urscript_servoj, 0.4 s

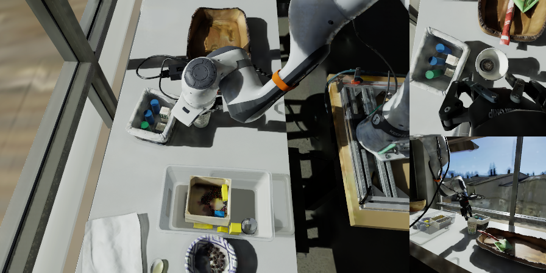R joints 0 26 4 -113 -33 138 -72, 618 -14 117, 6 -32 -94, -98 -19 0, 88. Camera 560 485 904, 3 -46 -89, -100 -7 0
servoj([0.0057, 0.4540, 0.0648, -1.9783, -0.5701, 2.4123, -1.2643])
rq_move(2)

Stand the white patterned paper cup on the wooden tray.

servoj([0.1930, 0.4889, -0.0228, -1.9568, -0.8039, 2.2791, -0.9857])
rq_move(1)
